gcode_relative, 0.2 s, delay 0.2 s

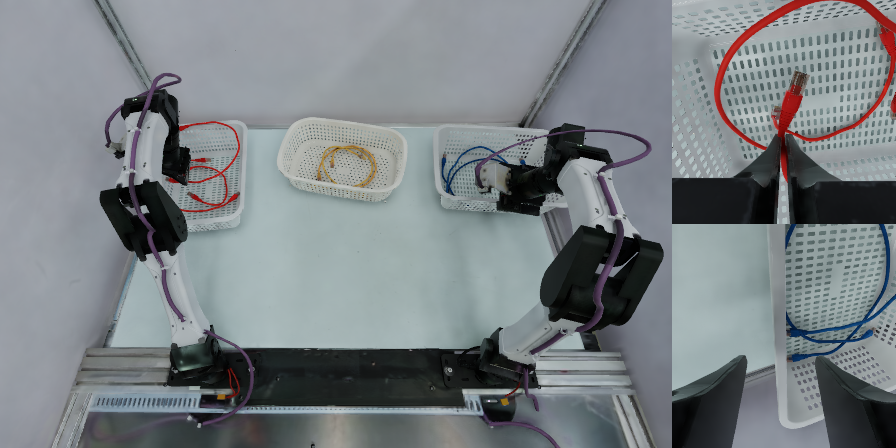R 373 -399 142, 38 21 -90, 93 -10 36, 57. L 445 435 125, 4 38 -92, 100 -3 3, 4. Camera -123 15 854, 51 2 -86, 1 -100 -2

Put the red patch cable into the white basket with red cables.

T1 G91 G1 X0.0 Y-0.6 Z-0.2 A0.0 B0.0 C0.0 S58.0
T2 G91 G1 X0.5 Y0.9 Z-26.0 A0.1 B-0.3 C0.1 S0.0
